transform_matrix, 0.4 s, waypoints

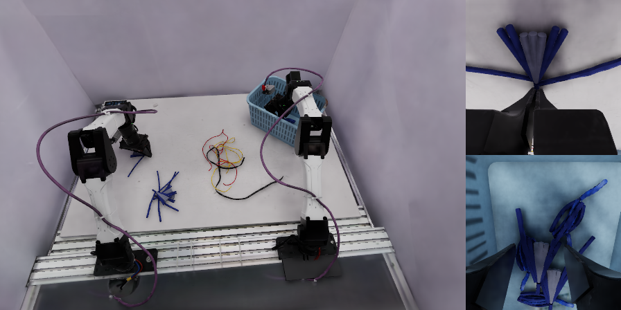R 565 -299 41, 36 41 -84, 74 -67 -1, 59. L 436 284 13, -1 1 -100, 96 -29 -1, 3. Camera -186 -46 864, 57 -4 -82, -8 -100 -1
right matrix: 0.572 0.739 0.356 0.565 0.617 -0.673 0.408 -0.299 0.541 -0.013 -0.841 0.041; gripper: 0.059
left matrix: 0.287 0.958 -0.009 0.436 0.958 -0.287 0.005 0.284 0.003 -0.010 -1.000 0.013; gripper: 0.003

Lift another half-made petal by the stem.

right matrix: 0.510 0.746 0.429 0.559 0.550 -0.666 0.505 -0.306 0.662 -0.021 -0.749 0.103
left matrix: 0.361 0.931 0.060 0.434 0.931 -0.356 -0.075 0.279 -0.049 0.083 -0.995 0.078; gripper: 0.000
